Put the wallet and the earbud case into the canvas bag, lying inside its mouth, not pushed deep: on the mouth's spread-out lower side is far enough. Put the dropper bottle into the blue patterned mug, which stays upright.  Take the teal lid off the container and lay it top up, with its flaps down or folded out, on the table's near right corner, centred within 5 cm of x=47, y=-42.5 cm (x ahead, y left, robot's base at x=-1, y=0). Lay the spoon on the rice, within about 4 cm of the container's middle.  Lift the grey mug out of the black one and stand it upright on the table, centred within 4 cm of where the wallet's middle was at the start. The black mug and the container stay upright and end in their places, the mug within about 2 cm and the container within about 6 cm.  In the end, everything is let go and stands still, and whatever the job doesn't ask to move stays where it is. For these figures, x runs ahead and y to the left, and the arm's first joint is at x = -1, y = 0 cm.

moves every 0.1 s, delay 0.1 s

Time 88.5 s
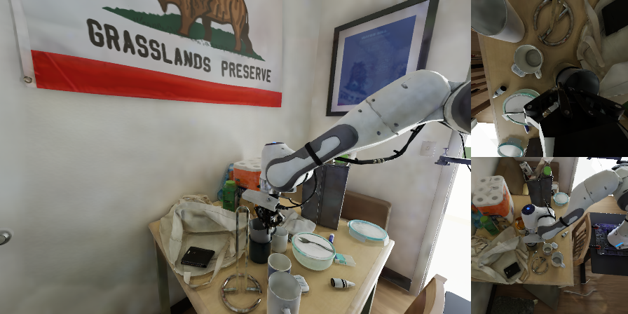C512 R530609402500600500426500567006e609491327

R502455498
R503463497
R503474497
R503483497
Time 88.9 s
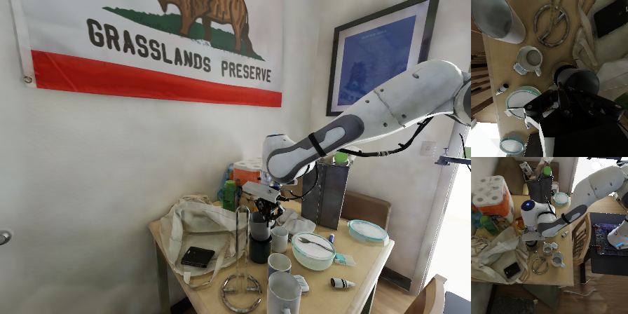C512 R530601402499600501426499567006e611488325

R503486497
R503486497
R502486498
R500488500
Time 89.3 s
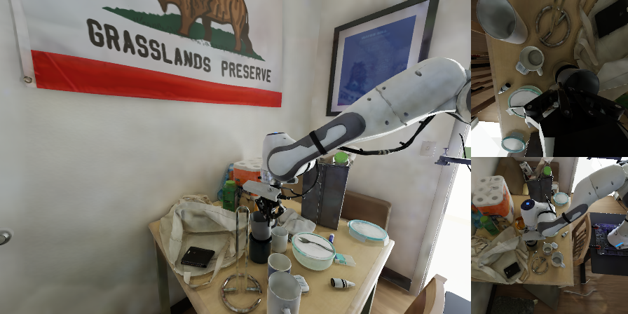C512 R531600401500600500426500567006e612487325

R499492501
R499497502
R499501502
R499503502
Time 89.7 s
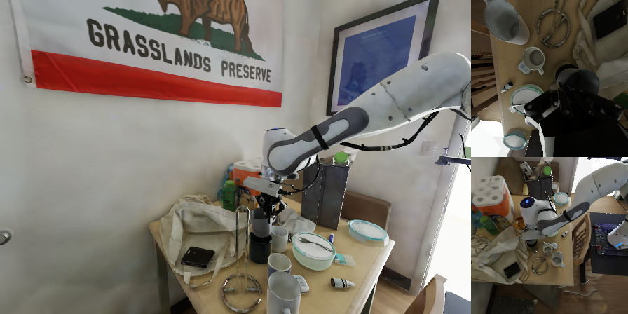C512 R531596401500600500426500567006e612486324

R499503502
R499503502
R499503502
R499503502
R499503502
R499502502
R498501502
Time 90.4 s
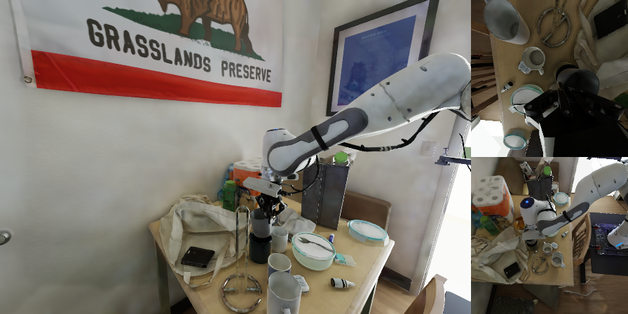C512 R531597401501600499426501567006e612486324

R498500502
hold
hold
hold
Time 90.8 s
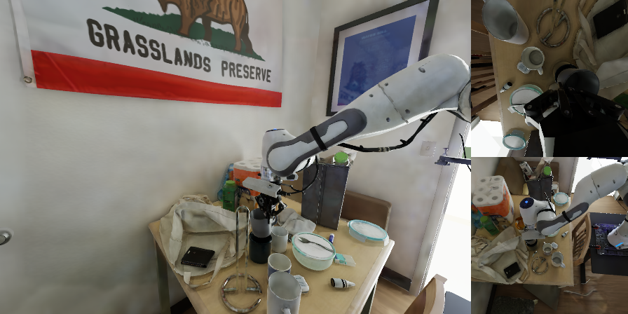C512 R531597401500600499426501567006e612487325

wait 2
R514496502
R528492505
R541491506500501500494
R551490505
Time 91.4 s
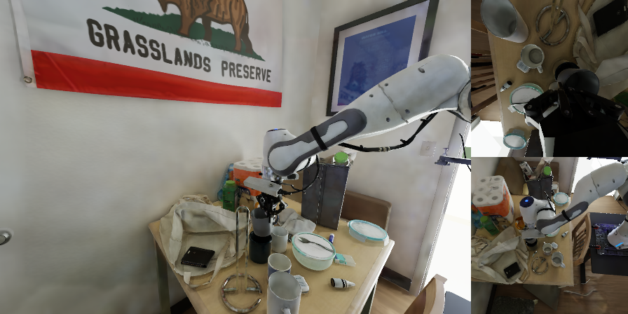C512 R532597403500600500427501568006e612487325

R555490502
R555491500501500500494
R554492499
R553494498502501502494
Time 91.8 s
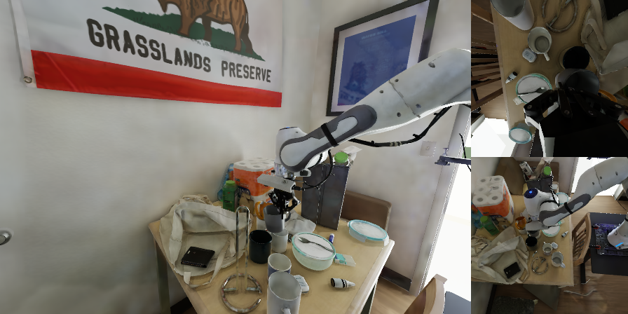C512 R547595407502600498428503570006e619483324

R552496499
R552497499501501502494
R552497499501501502494
R551498499501502503494
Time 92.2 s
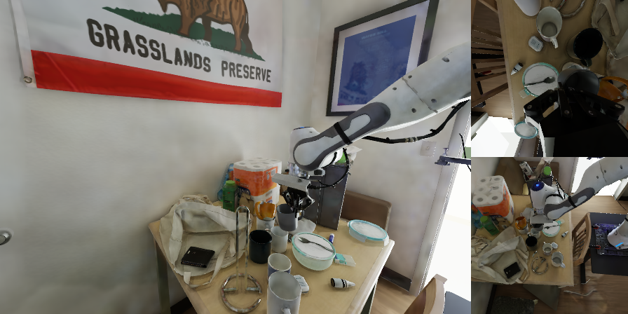C512 R561595410503600499430503571006e624479323

R550498499502503503494
R549499499502504503494
R549499498501505503494
R548500498501506503494
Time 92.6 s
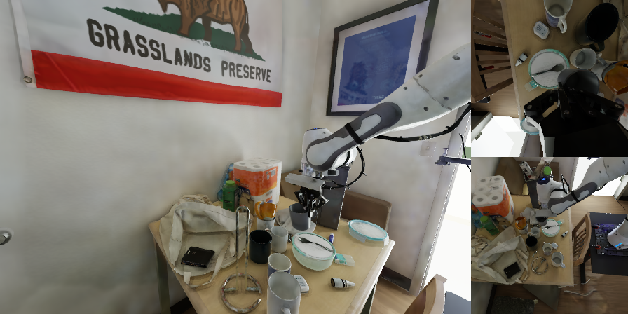C512 R574596412504600499433503574006e628477321

R548502499501507504494
R547503499502509504494
R546505498502511504494
R545505498502513504494
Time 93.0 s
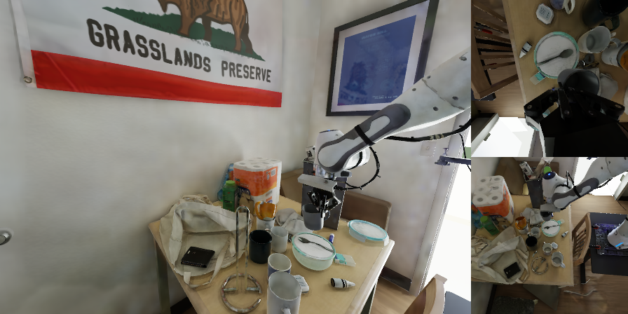C512 R590598415504600499440504580006e633475321

R544506497502516504494
R543506498502519504494
R543507498502521504494
R543507498502521504494
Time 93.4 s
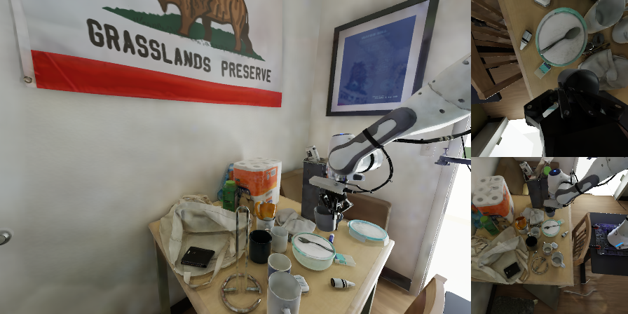C512 R604601417504600498452503588006e636474321

R542507498502521504494
R542508499502520504494
R542509499502518504494
R542511500502516503494
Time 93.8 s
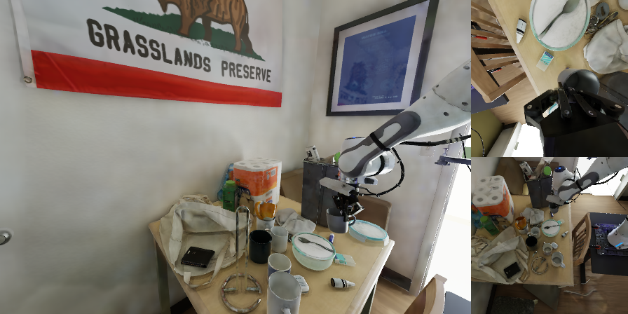C512 R618605419503600498469503595006e638474322

R540515501502514503494
R538519503503512503494
R529522502503509503494
R523524502502507502494
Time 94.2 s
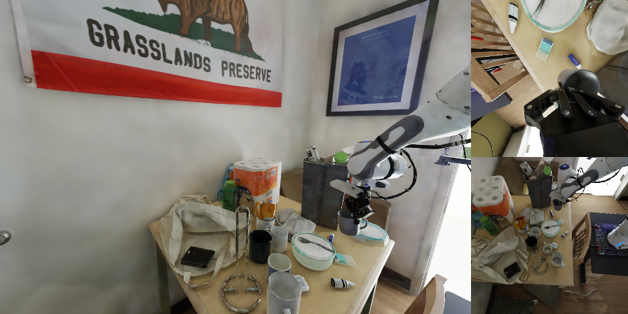C512 R630609420502600498481503598006e640475324

R514525500502504502494
R508525500502502502494
R505520500502501503494
R503517500503501503494
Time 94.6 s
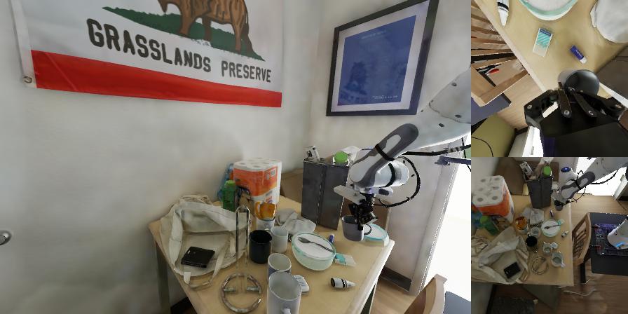C512 R635616420503600497486503599006e640478328

R502513501503501503494
R502511501503500502494
R501507500502500502494
R501507500502500502494
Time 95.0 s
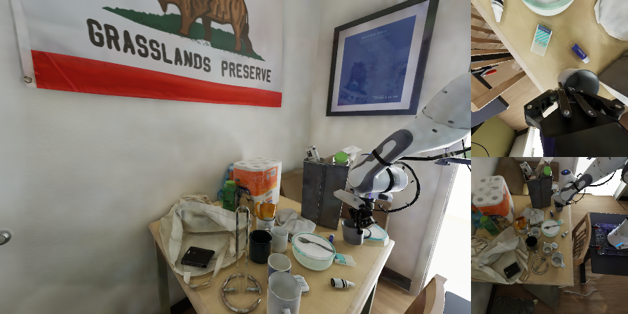C512 R635621420503600498486503599006e639480331

R501507500502500503494
R501508501503500503494
R501508501503500503494
R501506501503500502515
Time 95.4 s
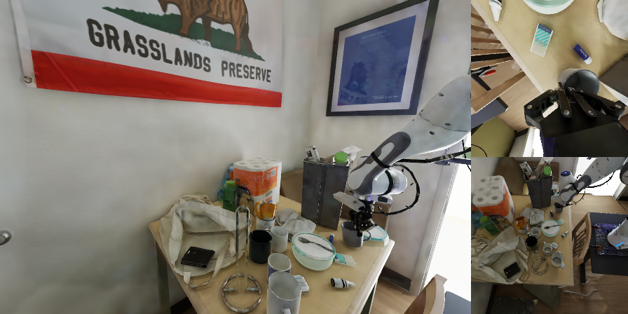C512 R635623420502600497486503599006e639481332

R501503500502500502515
R501501500502500502515
R501501499502500502512
R501502499
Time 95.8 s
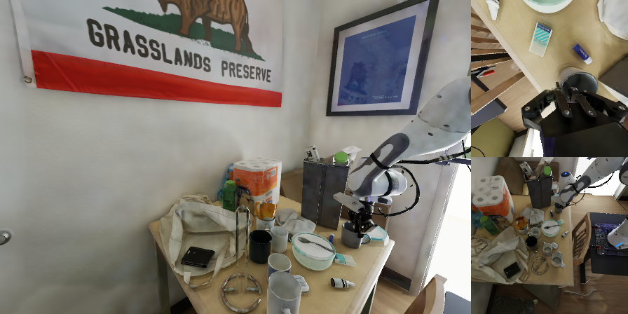C512 R635624421502600498486502599020e639481333

R502502499
R502502498
R503502496
R502502496
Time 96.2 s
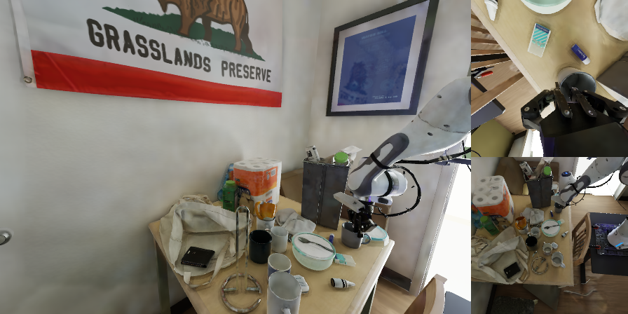C512 R635624421501600499486501599021e639481333

R501501497
R501499498
hold
R500498500
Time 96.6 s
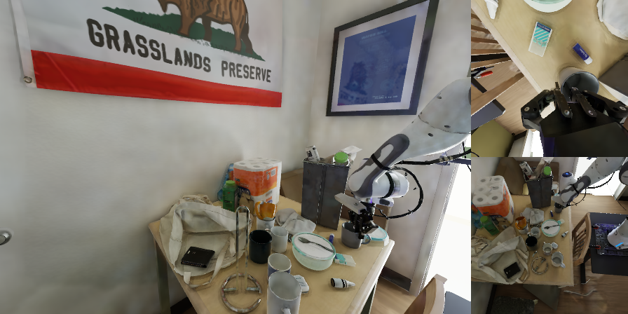C512 R636625421500600500486500599021e639481333

R500498500
R500498500
R500498500
R500498500
R500498500
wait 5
R500478498
R499455498
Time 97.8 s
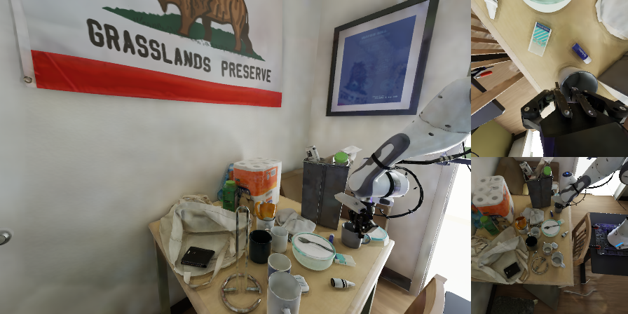C512 R636624421500600500486500599021e639480332

R498450495
R497453492
R497466488498501500500
R496479485
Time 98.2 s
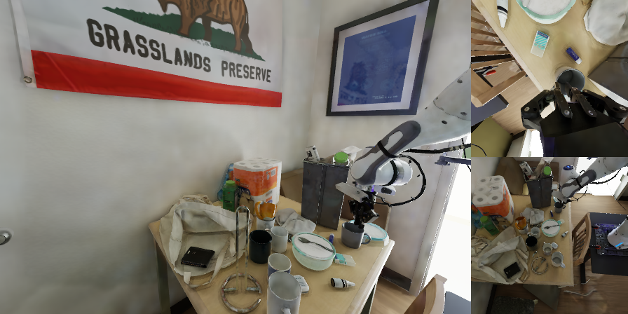C512 R634611421498600501485498599021e641476325

R494488481497502500500
R491491479497502500500
R484495472497502503500
R478497466497502505500
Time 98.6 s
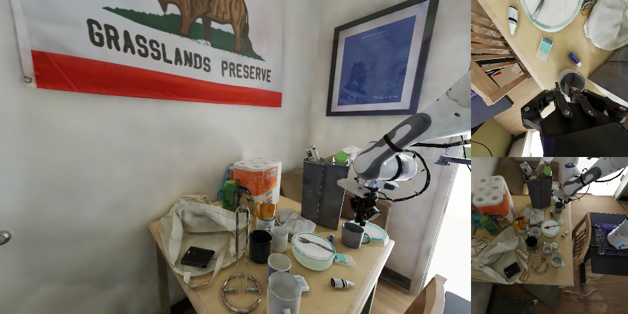C512 R632607417496600500485499599021e643473320

R472500461496503508509
R469502459496502511509
R469504460496501514514
R470506462496501516507
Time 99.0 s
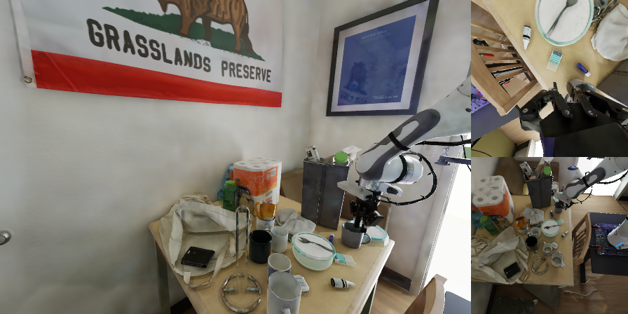C512 R623608406488599496486502599032e644471316

R472508464496501519511
R473510465495501521506
R473511466494501522505
R473511466493500524500
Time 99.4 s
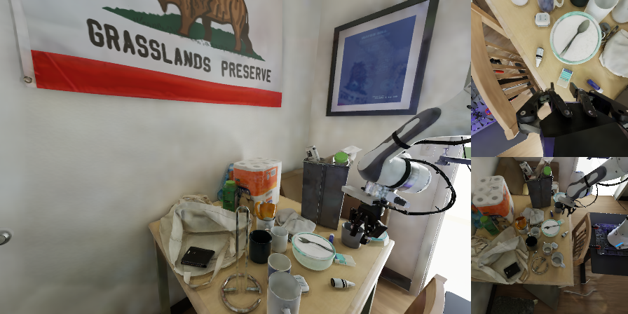C512 R614611395468594491487504599044e644470313

R472512467493500524500
R472514469492500524500
R473519472492500522500
R475522476492499519500
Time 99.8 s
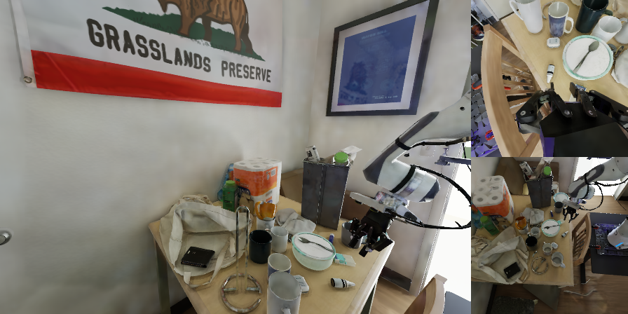C512 R606613385448584486486507599044e645470314

R481520484493499514500
R484521489494500510500
R486520494495500508500
R487519497496500506500
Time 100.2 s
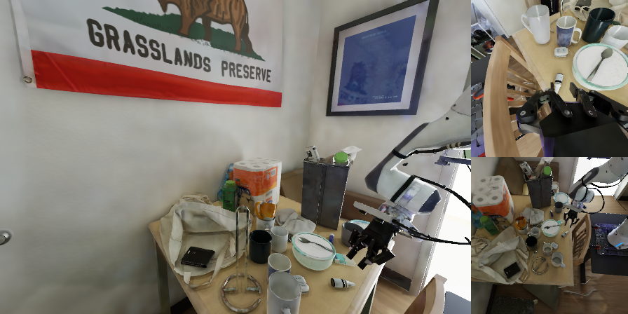C512 R599619376435573481483510598044e643473320

R489517500497500505500
R491515503497501504500
R493513505497501504500
R494513506497501503500
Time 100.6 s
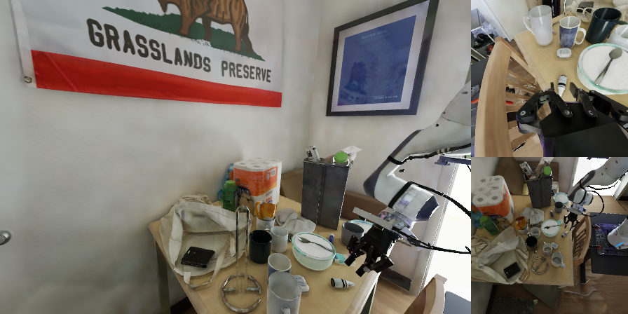C512 R597622373432570480482511598044e642475324

R495513506497501503500
R495514506498500502500
R495513506498500502500
R495511506
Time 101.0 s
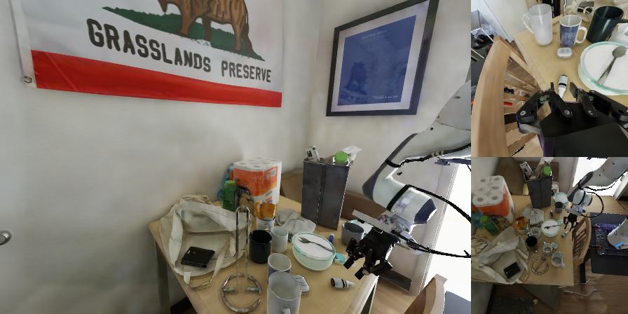C512 R596625373431569480482511598044e641476327

R496508507
R497506507
R498505507
R498505507
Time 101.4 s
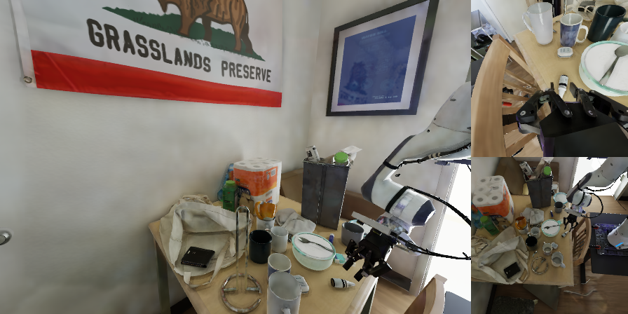C512 R595626373431569479482511598044e641477328

R498505507
R498505506
R498504504
R499502502
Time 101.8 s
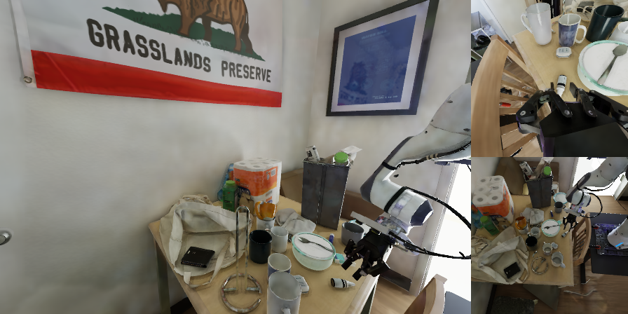C512 R595627374430568479482512598044e641478329

hold
hold
R500498499
R500498498
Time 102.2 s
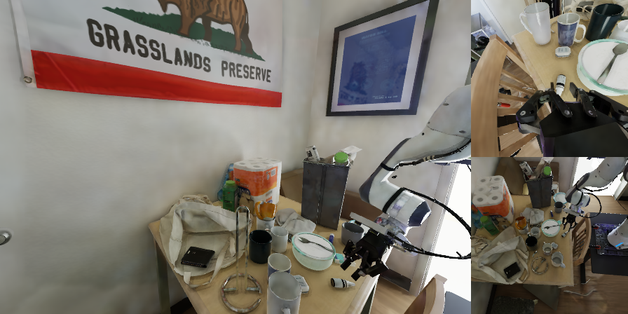C512 R595628375430568479482512598044e641479331

R500498498
R500498499
R500498499
R500498499
R500498499
R499502498
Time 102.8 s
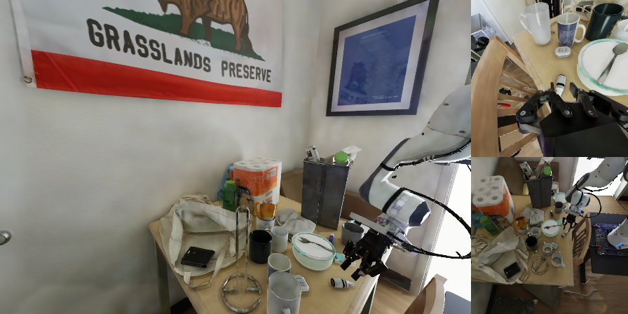C512 R595628375430568478482513598044e641479331

R498506498
R497510498500500501500
R497514498
R497518498
R497521499
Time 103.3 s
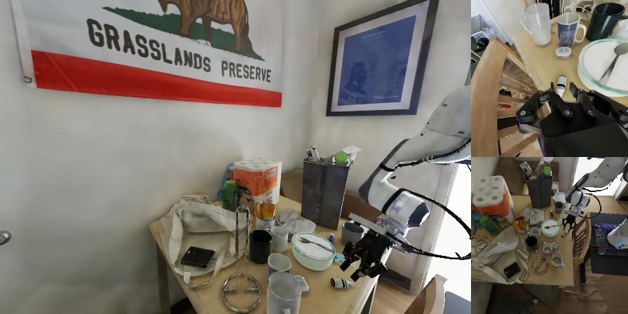C512 R594628374429567478483514598044e640480332

R497522500
R496523502
R497522503
R498521504503499499500
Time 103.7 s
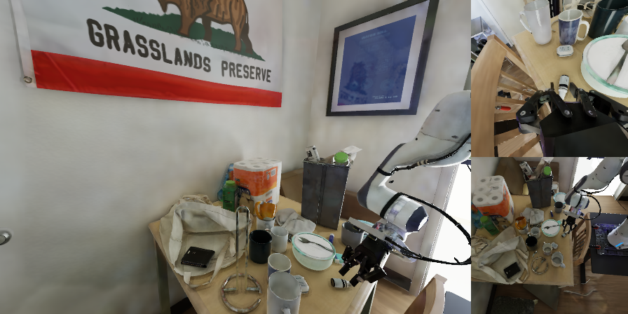C512 R592632373429566478483515597044e639482334

R499519504503499499500
R500517504503499499500
R501514504503499499500
R502513504503499499500
